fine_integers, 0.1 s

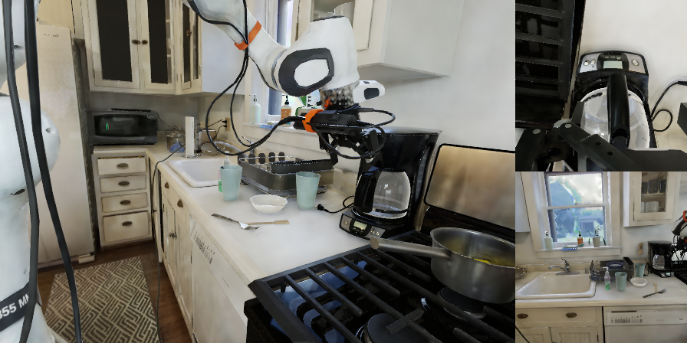R 609 -332 215, 38 -15 -91, 37 93 0, 88. Camera -89 -449 344, 85 47 -22, 49 -87 4
60944,-33246,21487,5165,26755,-1120,8774

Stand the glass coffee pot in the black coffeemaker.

60592,-33007,21382,5303,26718,-1185,8814
